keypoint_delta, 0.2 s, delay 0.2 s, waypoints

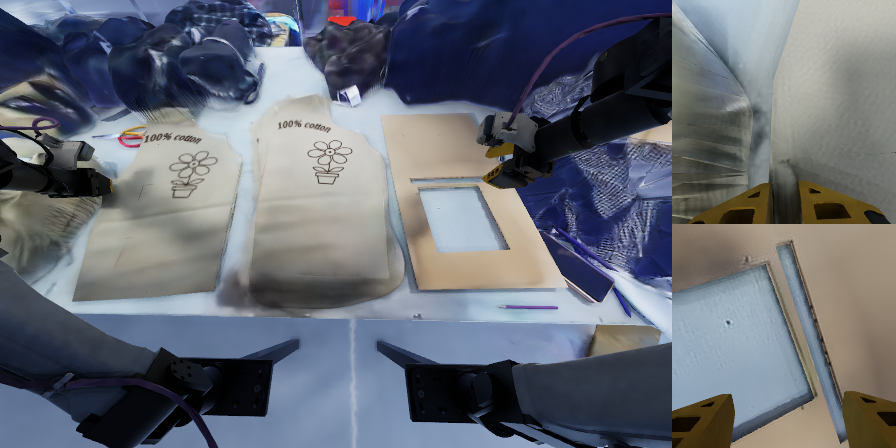R 320 306 292, -26 90 34, 28 -27 92, 49. L -628 409 326, -18 84 51, 98 14 11, 9. Camera 452, -1 89 46, 100 1 0

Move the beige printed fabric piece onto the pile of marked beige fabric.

R500500500499501496500498504 L500507499496504493513507495
